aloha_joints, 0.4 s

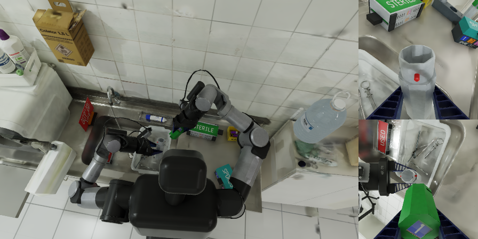R joints -101 -50 54 -85 -120 90 -39, 344 7 245, -12 46 -88, 21 -86 -47, 46. L joints -9 50 2 -123 97 73 112, 303 103 92, 15 -84 -52, -83 -39 40, 42. Camera -109 -14 1239, 47 1 -88, 5 -100 1
[-0.164, 0.873, 0.030, -2.153, 1.701, 1.273, 1.948, 0.41, -1.764, -0.869, 0.948, -1.480, -2.087, 1.569, -0.684, 0.44]

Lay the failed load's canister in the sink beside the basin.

[-0.305, 0.888, -0.075, -2.246, 1.489, 1.257, 2.065, 0.27, -1.775, -0.875, 1.014, -1.509, -2.099, 1.501, -0.679, 0.29]
